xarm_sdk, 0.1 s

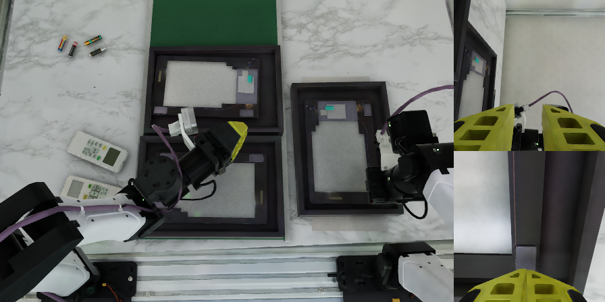R 157 -299 48, 3 0 -100, -1 -100 0, 0. L 259 -19 164, 63 -78 -3, 1 -2 100, 20. Camera -1 -2 856, 30 2 -95, -2 -100 -3
right.set_servo_cartesian([157.5, -298.5, 48.5, 179.8, -1.7, -0.5])
right.set_gripper_position(0)
left.set_servo_cartesian([258.7, -18.6, 164.1, 91.5, -0.2, 39.1])
left.set_gripper_position(180)

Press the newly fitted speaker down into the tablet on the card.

right.set_servo_cartesian([159.3, -298.5, 46.2, 179.8, -1.9, -1.0])
left.set_servo_cartesian([258.7, -18.6, 163.8, 91.5, -0.3, 39.1])
left.set_gripper_position(183)
